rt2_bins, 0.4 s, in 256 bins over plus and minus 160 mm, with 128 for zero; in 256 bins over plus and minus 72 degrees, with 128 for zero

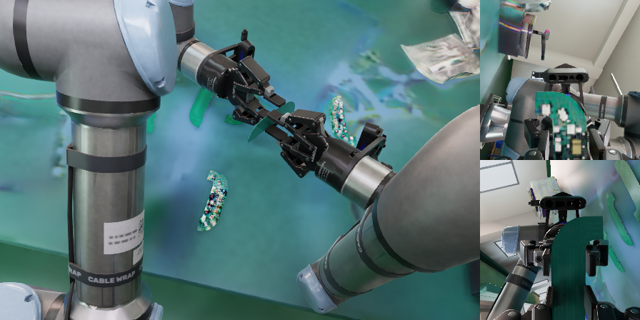R 414 -2 192, 50 85 -18, -31 -2 -95, 32. L 448 -2 181, -50 -85 16, 30 1 95, 42. Camera -2 3 861, 44 5 -89, 20 -98 4

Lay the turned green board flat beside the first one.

0 128 128 128 128 128 128 203 128 128 128 128 128 128 205
